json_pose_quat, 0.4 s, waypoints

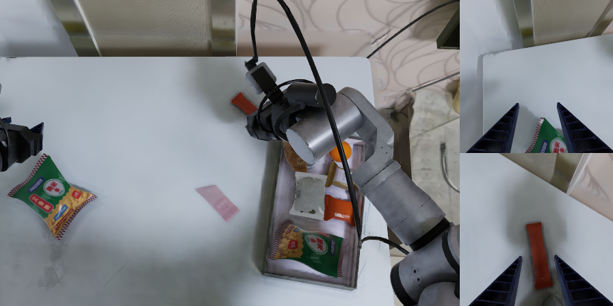R 569 -92 42, 48 37 -79, 62 -79 0, 50. L 492 324 169, 69 -12 -71, -17 -98 0, 57. Camera 133 -31 1027, 33 0 -94, 0 -100 0
{"right": {"position": [0.569, -0.092, 0.042], "rotation": [0.104, -0.895, -0.310, -0.304], "gripper": 0.050}, "left": {"position": [0.492, 0.324, 0.169], "rotation": [0.032, 0.922, -0.081, 0.377], "gripper": 0.057}}

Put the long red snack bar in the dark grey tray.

{"right": {"position": [0.581, -0.083, 0.009], "rotation": [0.100, -0.902, -0.293, -0.302]}, "left": {"rotation": [0.033, 0.922, -0.081, 0.377]}}
